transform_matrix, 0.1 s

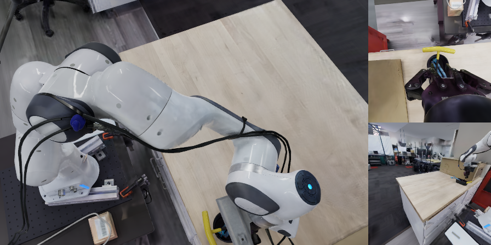R 418 -391 120, -32 2 -95, 7 100 0, 43. Camera 250 -436 1014, 16 41 -90, 93 -38 0
matrix: -0.944 0.074 -0.323 0.418 0.069 0.997 0.024 -0.391 0.324 0.000 -0.946 0.120; gripper: 0.043

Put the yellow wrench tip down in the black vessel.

matrix: -0.995 -0.047 -0.083 0.454 -0.047 0.999 0.006 -0.390 0.082 0.010 -0.997 0.168; gripper: 0.078
